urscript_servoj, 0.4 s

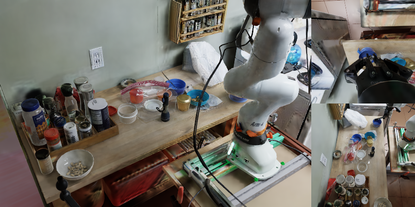R joints -50 -22 -1 -171 27 156 -73, 231 -264 120, 25 -1 -97, 4 100 0, 21. Camera -549 781 915, 68 -42 -60, -53 -85 0
servoj([-0.8728, -0.3905, -0.0163, -2.9852, 0.4689, 2.7250, -1.2755])
rq_move(194)

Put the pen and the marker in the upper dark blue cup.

servoj([-0.7959, -0.2675, -0.0193, -3.0014, 0.5913, 2.8726, -1.2657])
rq_move(255)
